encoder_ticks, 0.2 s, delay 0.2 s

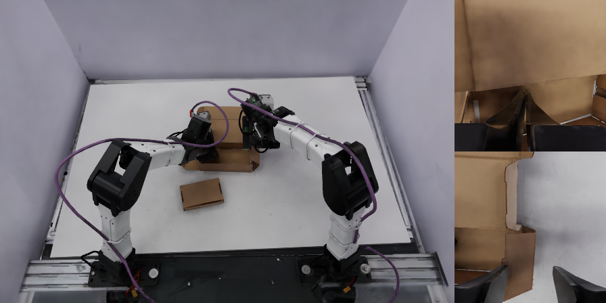R joints 32 108 85 -42 15 29, 379 -105 98, 49 0 -87, 0 -100 -1, 53. L joints -31 114 66 -2 0 -36, 396 42 20, 56 -35 -76, -4 -92 39, 0. Camera -176 -4 969, 52 0 -85, -2 -100 -1
2408,3277,3015,1574,2219,2373,53,1692,3342,2802,2028,2050,1633,0

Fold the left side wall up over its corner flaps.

2440,3351,3014,1623,2249,2427,53,1692,3342,2802,2028,2050,1633,0
